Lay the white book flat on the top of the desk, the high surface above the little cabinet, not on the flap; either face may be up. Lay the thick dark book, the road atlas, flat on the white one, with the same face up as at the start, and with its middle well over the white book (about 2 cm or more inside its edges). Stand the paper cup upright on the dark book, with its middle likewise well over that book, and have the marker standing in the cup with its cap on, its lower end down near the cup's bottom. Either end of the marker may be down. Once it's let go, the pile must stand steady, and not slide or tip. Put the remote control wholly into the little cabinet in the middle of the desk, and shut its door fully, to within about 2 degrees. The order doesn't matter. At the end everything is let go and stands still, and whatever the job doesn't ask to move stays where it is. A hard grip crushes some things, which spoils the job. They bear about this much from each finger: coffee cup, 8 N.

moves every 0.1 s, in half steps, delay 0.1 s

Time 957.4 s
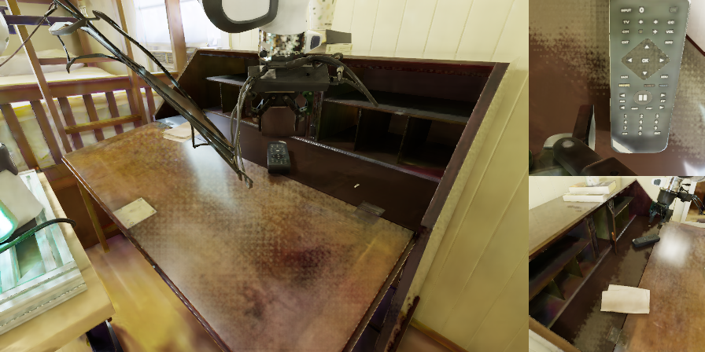C528 R508554400500595531400501499080e415433334

hold
R498500504
R496498503
R496498503
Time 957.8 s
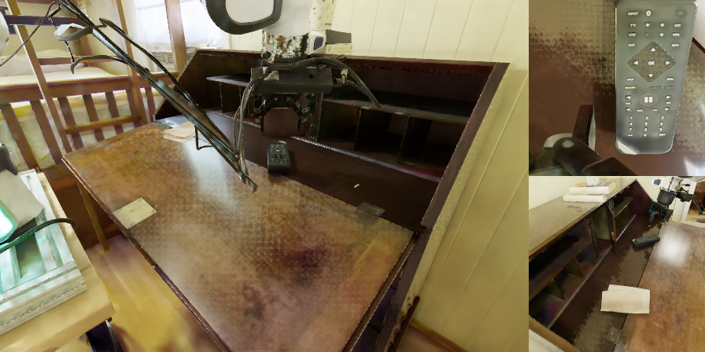C528 R508554400500595532400500499080e416434333

R496498503
R496498503
R496498503
hold
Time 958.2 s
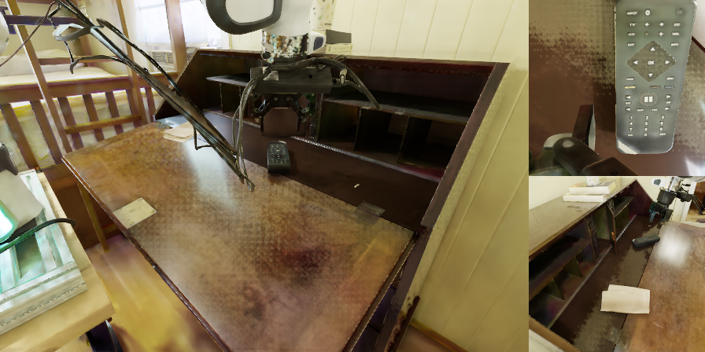C528 R508554400500595532400500500080e416434333

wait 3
R499498497
R499498497
hold
hold
